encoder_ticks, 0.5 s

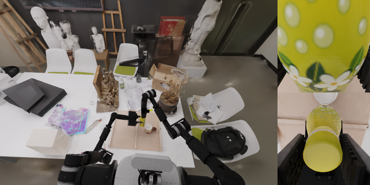R joints -28 115 66 -47 11 112 122, 541 37 345, -1 0 -100, -100 -8 1, 30. L joints -105 -97 108 -91 -64 73 66, 539 46 245, 9 -96 -27, -100 -9 0, 54. Camera -55 58 1410, 63 3 -78, 8 -100 3
1729,3356,2802,1509,2170,3323,3433,30,855,940,3281,1016,1314,2875,2796,54

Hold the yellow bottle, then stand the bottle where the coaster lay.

1728,3357,2800,1505,2172,3322,3435,0,851,950,3288,1020,1305,2869,2798,13
